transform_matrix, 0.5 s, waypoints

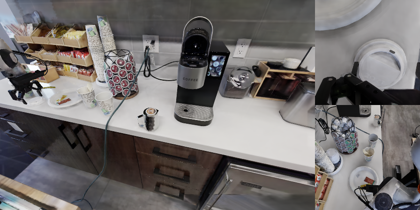R 467 349 23, 0 0 -100, -100 0 0, 88. Camera 68 -581 473, 76 24 -60, 29 -96 -1
matrix: 0.001 -1.000 -0.004 0.467 -1.000 -0.001 -0.003 0.349 0.003 0.004 -1.000 0.023; gripper: 0.088

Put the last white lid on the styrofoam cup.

matrix: -0.002 -1.000 -0.001 0.475 -1.000 0.002 0.006 0.354 -0.006 0.001 -1.000 0.019
